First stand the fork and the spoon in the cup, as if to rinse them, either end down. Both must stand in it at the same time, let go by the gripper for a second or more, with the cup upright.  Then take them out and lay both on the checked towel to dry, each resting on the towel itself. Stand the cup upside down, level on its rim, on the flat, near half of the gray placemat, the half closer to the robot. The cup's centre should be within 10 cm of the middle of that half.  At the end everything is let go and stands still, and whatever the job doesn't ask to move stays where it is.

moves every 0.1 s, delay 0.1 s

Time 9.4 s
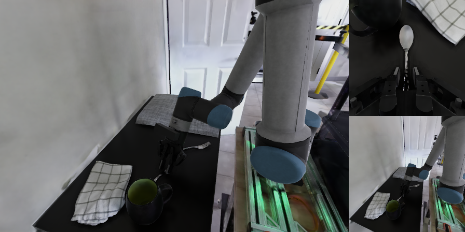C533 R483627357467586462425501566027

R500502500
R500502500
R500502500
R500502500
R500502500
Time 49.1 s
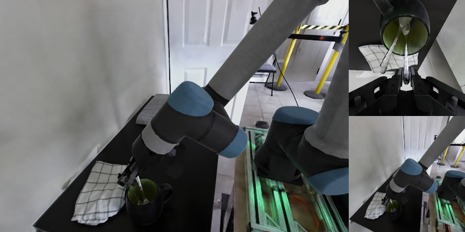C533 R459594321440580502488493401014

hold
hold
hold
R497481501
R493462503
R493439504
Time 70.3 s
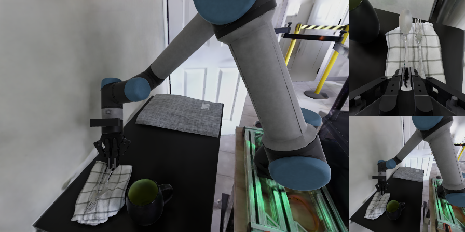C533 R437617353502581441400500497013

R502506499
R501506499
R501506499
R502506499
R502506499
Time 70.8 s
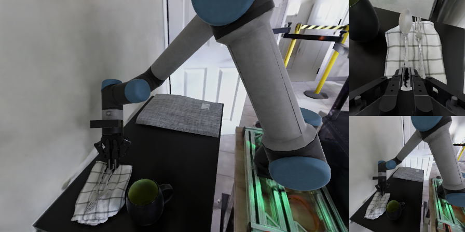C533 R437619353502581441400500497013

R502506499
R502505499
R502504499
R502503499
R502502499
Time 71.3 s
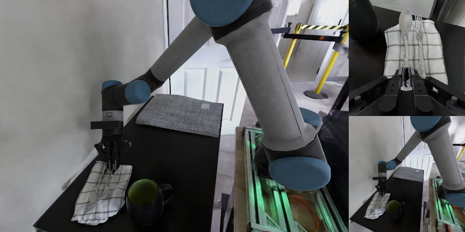C533 R437620353502581441400500497013

R502502499
hold
hold
hold
hold
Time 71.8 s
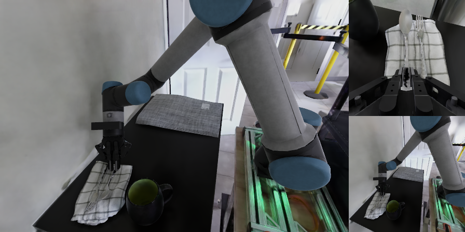C533 R438620353502580441400500497013

R499499500500500500516
R499499500500500500516
R499499500500500500516
R499499501500500500516
R499499501500500500506
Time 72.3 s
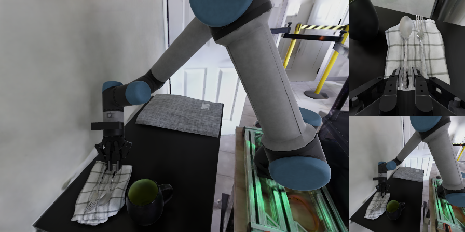C533 R438620352502580441400500497025

hold
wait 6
R502481502
R504461505500502500500
R521445498501512500506
R537435491502522500506
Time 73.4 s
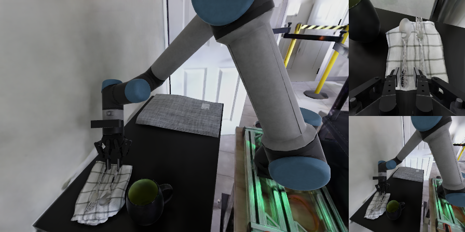C533 R438617353502580440400501497028

R557438480503533500513
R573444471504542500512
R585457465505548499511
R592468461505552499511
R596483458505555498505
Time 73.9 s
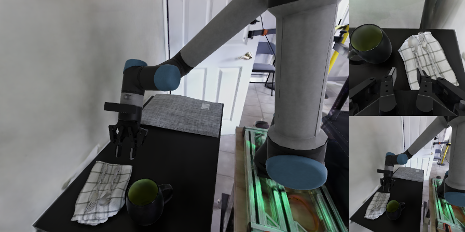C533 R452601349486582445403501526041

R599495458504556498505
R598511458504556497500
R596523458503555497500
R572531465502543498500
R548535472502532499500
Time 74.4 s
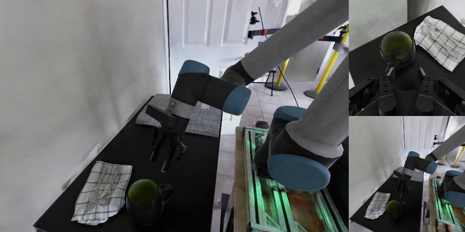C533 R483599335461586467437501577046

R527527482501519500500
R514518489501511500500
R507510494500505500500
R504505496
R502503498
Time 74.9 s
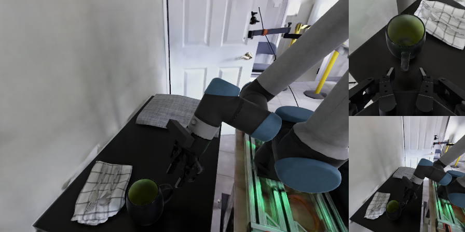C533 R492606330456587477455500589046

R502502498
R501501499
hold
hold
hold
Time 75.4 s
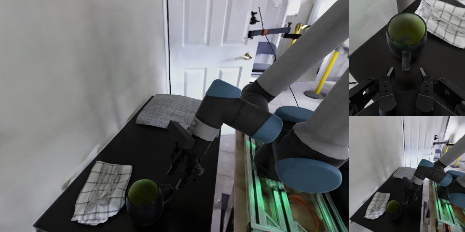C533 R493607330456587477455501589046

hold
R498504499
R496509498500501500500
R494512497
R493514496
R493515496
R494513497500501500500
R494512497
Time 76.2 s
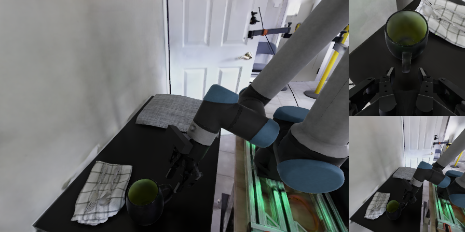C533 R491611329455587477456501590046

R494511498
R494510498
R494509498
R494508498
R495507498
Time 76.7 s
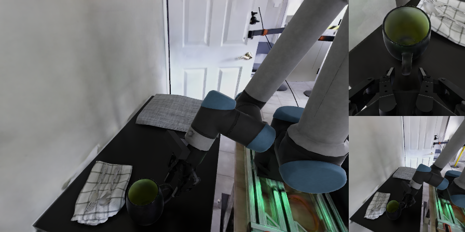C533 R490614328456587478456501590046

R495506499
R495505499
R495504499
R496504499
R496504500
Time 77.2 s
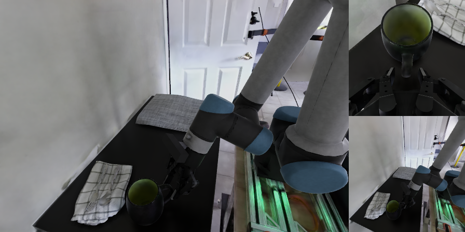C533 R489616327456587478456501590046

R496503500
R496503500
R496503500
R496503500
R496503500
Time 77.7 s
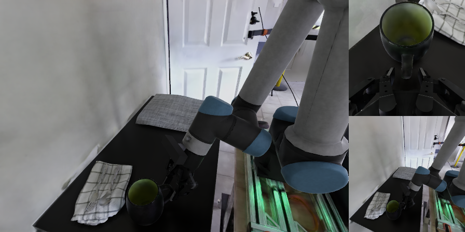C533 R488617327456587478456501590046

R496503499
R496503499
R496503499
R496503500
R496503500
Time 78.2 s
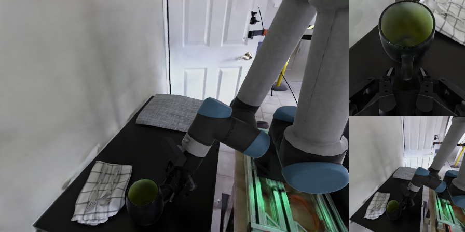C533 R488618327456587478456501590046

R496502500
R497502500
R497501500
R498500500
R498500501
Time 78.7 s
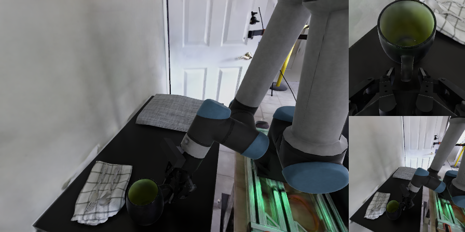C533 R487619326456587478456501590046

R498499501
hold
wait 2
R500500500501501500460
R500500500501501500460
R500500500500501500460
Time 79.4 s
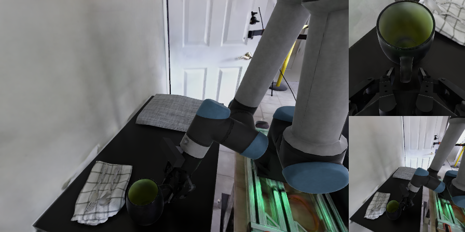C533 R487619327455587478457500590045

R500500500500500500460
R501500500500500500471
R501501499500500500483
R501501499500500500483
R501501500500500500483
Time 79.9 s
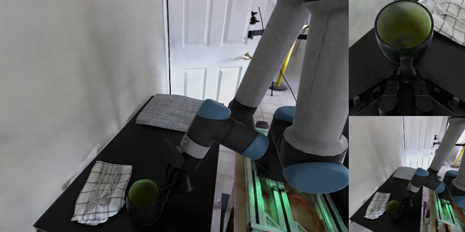C533 R486619327455587479457500590018

R501500500
hold
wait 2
R502481503501499497490
R504462507503498494490
R509450520508494485490
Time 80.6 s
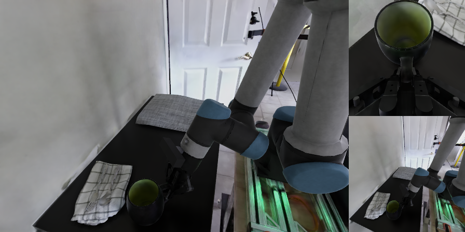C533 R487618327456587479457500590018

R514443533513491477490
R520444543518488471490
R524446550521486466490
R527451555524485464490
R528455557525484463490
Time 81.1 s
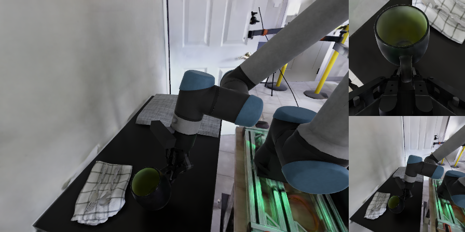C533 R491605336479597488449500586017

R527461557526484463490
R526466557527484464490
R525472557529484464490
R524476557530484465490
R523482558531484466490
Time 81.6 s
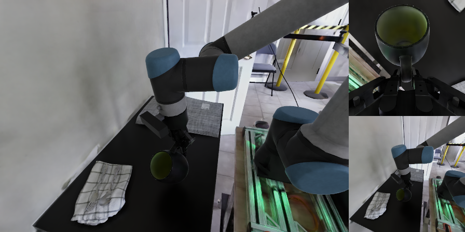C533 R499595353517597515436499577017

R522486558532484468490
R521492558533484469490
R520497558534484470490
R519505555534485472490
R518512553533485473490
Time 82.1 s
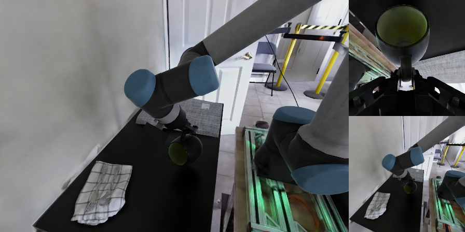C533 R507593371542576550424499565017

R513517540526489480490
R509519527518492486490
R505515516510495492490
R502510508505497496490
R501506504503498498490
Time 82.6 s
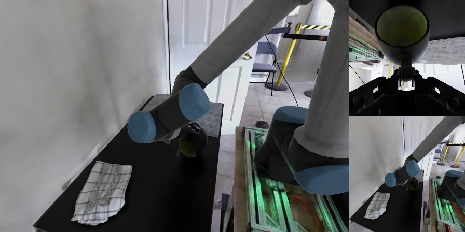C533 R511597382548552571418500557017

R500503502
hold
hold
hold
hold
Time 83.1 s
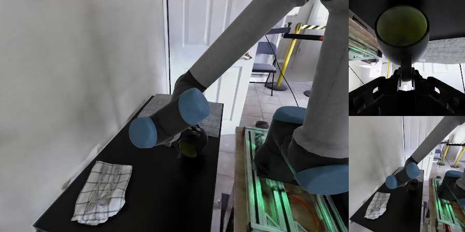C533 R511598383548550572417500556017

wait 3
R500501499
hold
R500502500
R500503500
R500503500
R500504500
R500504500
R500503500
R500504500
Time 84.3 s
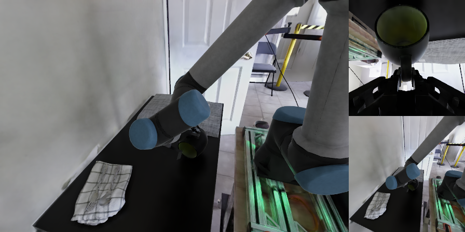C533 R510599383548549572417500555017

R500504500
R501504500
R501504500
R501504500
R500503500
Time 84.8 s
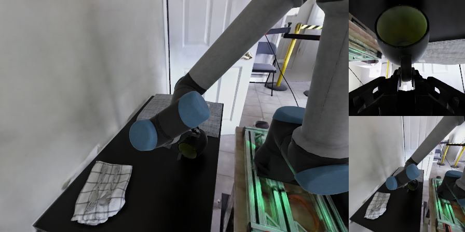C533 R510600383548549572417500555017

R500503500
R500504500
R500503500
R500504500
R500504500
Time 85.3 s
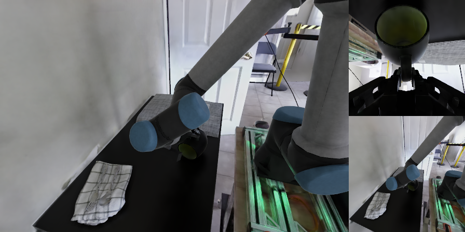C533 R510601383548549572417500555017

R501503500
R501503500
R500500500
hold
R500499500
hold
R500499500500500500514
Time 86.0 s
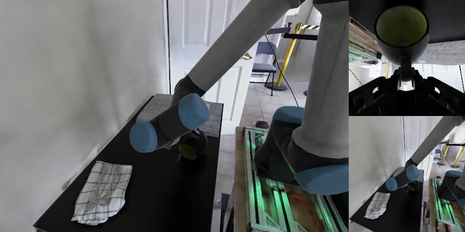C533 R510601383548549573417500555018

R500499500500500500509
R499499500500500500509
R499499500500500500509
hold
hold
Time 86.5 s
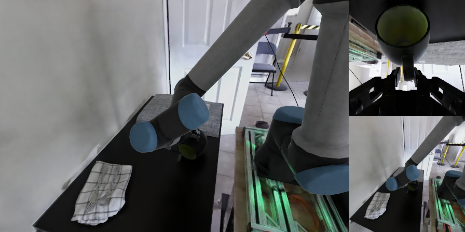C533 R510601383548549573417500555027

hold
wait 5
R500500499491500506500
R499501498482500512500
R499501497474500518500
R498501496469500521500
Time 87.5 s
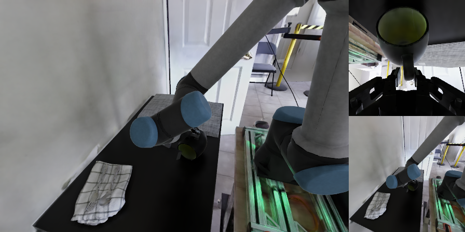C533 R510601382547553571417500555027

R497501496466500523500
R496501496465500524500
R496501495464500525500
R496501495464500526500
R496500495464500526500
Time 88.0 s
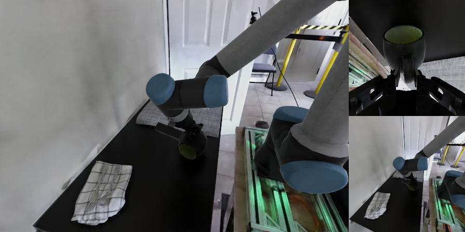C533 R509601381530585544418500557027

R496500495464500526500
R496500495464500526500
R495499495464500526500
R495499494464501527500
R495499494465501527500
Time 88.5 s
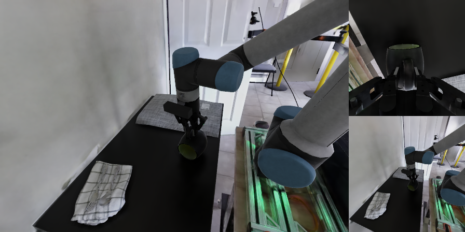C533 R509602380509599511418501557027

R495499494465502527500
R496498495465502527500
R496498496469502523500
R497498496473502520500
R497498498481502514500
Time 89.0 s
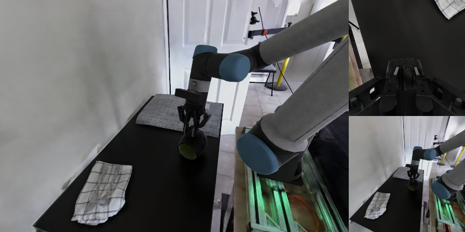C533 R507601378480594472418500558027

R498499498488502509500
R499501499493501505500
R500501499496501503500
R501502499
R501502498
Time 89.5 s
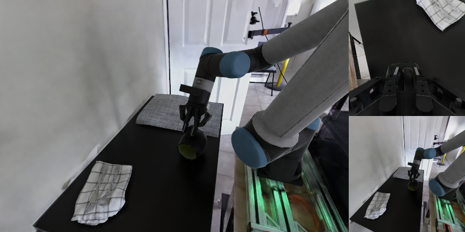C533 R506600378471587460419500559027

R501502498
R501502499
hold
hold
hold
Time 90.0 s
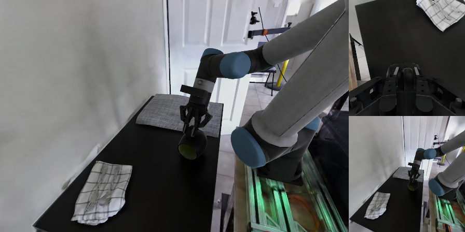C533 R507601377470586459420500559027

hold
hold
R500499500501500499474
R500499500501500499474
R500499500500500500474
R499499501500500500475
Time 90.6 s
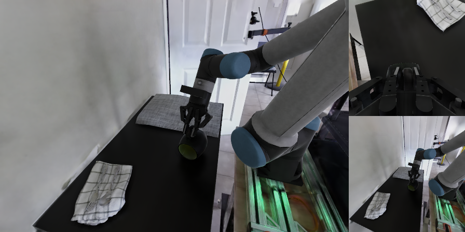C533 R507601377470586459420500559022

R499499501500500500483
R499499501500500500483
R500499501500500500483
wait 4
R501485504505499497490
R503471508510498494490
R506474516520496489490
R509481523529495484490
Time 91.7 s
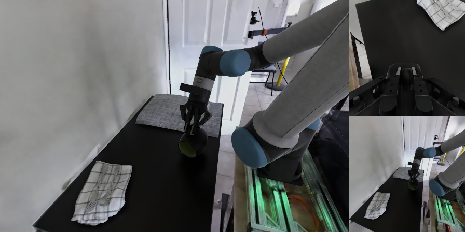C533 R507599378472588461419500559018

R512492528535494480490
R513501533540493477490
R514505536543493477490
R514508539544493477490
R514510541545493478490
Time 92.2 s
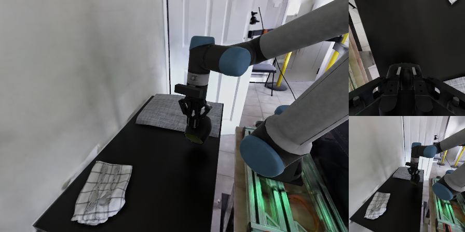C533 R511596386494600494415498552018

R515512543545493478490
R517513545546493479490
R519514548546492480490
R521516553547492481490
R524518558547492481490
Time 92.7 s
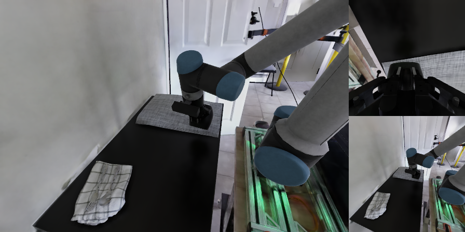C533 R516601400515590541410495544018

R526520563543493483490
R524517552533495487490
R525517553529496489490
R524515544522497492490
R524522544518498493490
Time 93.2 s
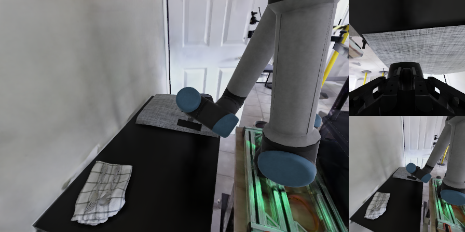C533 R521606418523563574406493535018

R525529545515498495490
R520530534511499496490
R515529524507499497490
R511521513504500498490
R507514506
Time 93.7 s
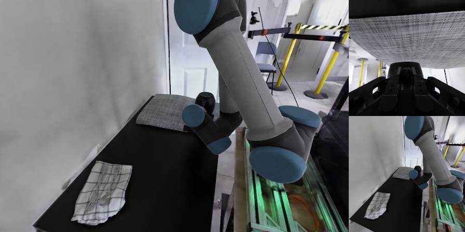C533 R527614430524551583405493532018

R504508502
R502504501
hold
hold
hold
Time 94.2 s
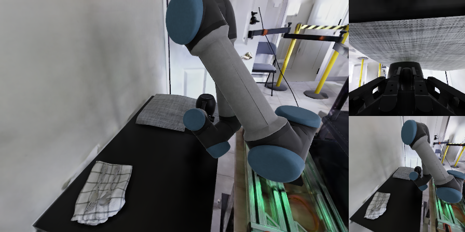C533 R528617431524550583405493532018

hold
R501500499
R501501499
R500502499
R500503499
R500503500
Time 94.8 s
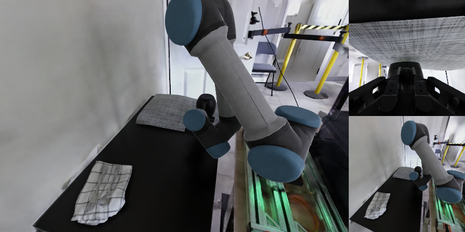C533 R528617431525550583406493532018

R500503500
R500503500
R500504500
R500503500
R499504500
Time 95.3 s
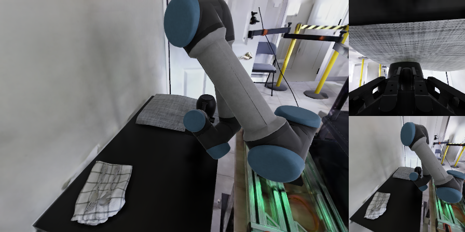C533 R528618431525550583406493532018

R499504500
R499503500
R499504500
R499504500
R499503500
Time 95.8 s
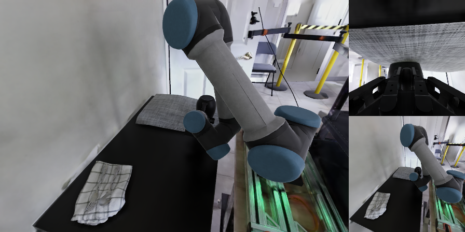C533 R528619431525550583406494532018

R499503500
R499504500
R499503500
R499504500
R500504500
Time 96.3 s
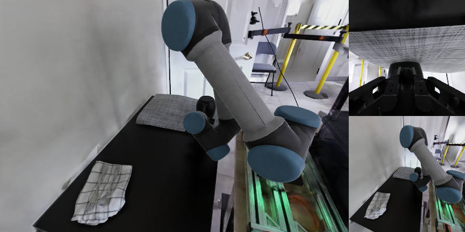C533 R528620431525550583406494532018

R500503500
R500503500
R499504500
R499504500
R499504499
